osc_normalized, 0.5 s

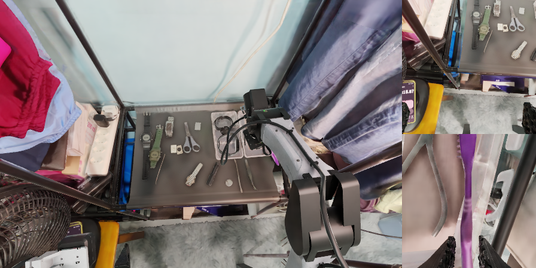R 437 -238 40, 20 -35 -91, 17 -91 39, 22. L 149 185 300, 69 0 -73, 0 -100 0, 94. Camera 152 8 754, 41 -5 -91, -11 -99 0

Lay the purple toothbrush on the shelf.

[0.004, -0.007, -0.055, -0.006, 0.038, 0.007, 0.51, 0.000, 0.000, 0.000, 0.000, 0.000, 0.000, -1.00]
